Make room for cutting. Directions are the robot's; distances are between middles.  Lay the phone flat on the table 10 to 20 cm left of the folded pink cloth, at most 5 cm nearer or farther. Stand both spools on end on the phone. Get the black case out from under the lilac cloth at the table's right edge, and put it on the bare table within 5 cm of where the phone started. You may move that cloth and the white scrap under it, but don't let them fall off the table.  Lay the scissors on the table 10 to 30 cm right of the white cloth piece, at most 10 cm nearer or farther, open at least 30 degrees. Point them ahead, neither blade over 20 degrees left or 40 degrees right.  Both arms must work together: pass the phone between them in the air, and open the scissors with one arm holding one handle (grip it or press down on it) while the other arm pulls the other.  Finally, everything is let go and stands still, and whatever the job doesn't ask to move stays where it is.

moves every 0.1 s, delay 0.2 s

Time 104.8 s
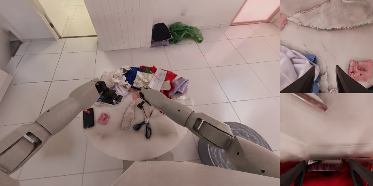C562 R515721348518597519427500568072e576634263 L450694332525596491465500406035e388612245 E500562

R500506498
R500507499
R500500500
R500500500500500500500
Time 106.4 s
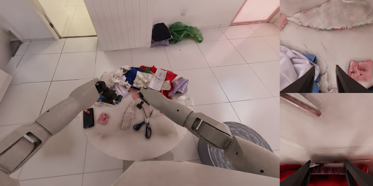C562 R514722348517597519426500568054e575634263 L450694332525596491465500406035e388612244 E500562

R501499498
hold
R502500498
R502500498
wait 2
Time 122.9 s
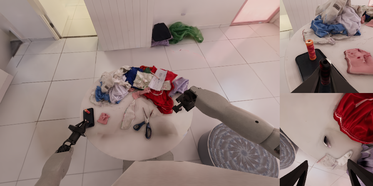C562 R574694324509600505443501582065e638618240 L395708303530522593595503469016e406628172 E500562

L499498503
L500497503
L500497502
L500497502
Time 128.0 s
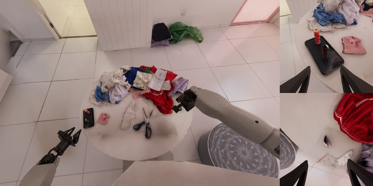C562 R574694324509600505443501582065e638618240 L388700287528541587595500469051e398613156 E500562

hold
hold
hold
hold
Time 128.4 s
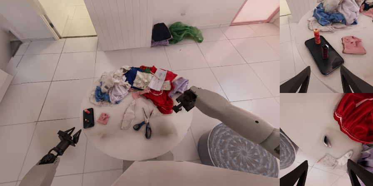C562 R574694324509600505443501582065e638618240 L388700287528541587595500469051e398613156 E500562

hold
hold
hold
hold
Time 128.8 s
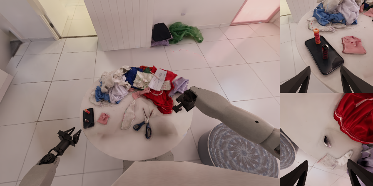C562 R574694324509600505443501582065e638618240 L388700287528541587595500469051e398613156 E500562

hold
hold
hold
hold
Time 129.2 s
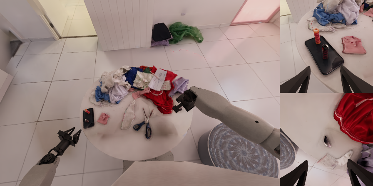C562 R574694324509600505443501582065e638618240 L388700287528541587595500469051e398613156 E500562

done
